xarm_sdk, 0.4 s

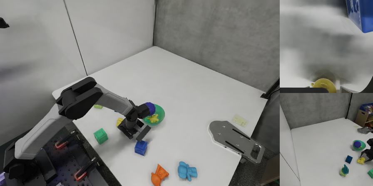R 448 -29 26, 10 21 -97, -99 -8 -12, 61. Camera 168 -418 741, 52 50 -69, 70 -71 1
arm.set_servo_cartesian([447.7, -28.8, 26.1, -172.8, 11.3, -83.9])
arm.set_gripper_position(697)

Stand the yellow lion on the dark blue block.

arm.set_servo_cartesian([448.5, -25.0, 23.9, -172.8, 11.3, -83.3])
arm.set_gripper_position(695)
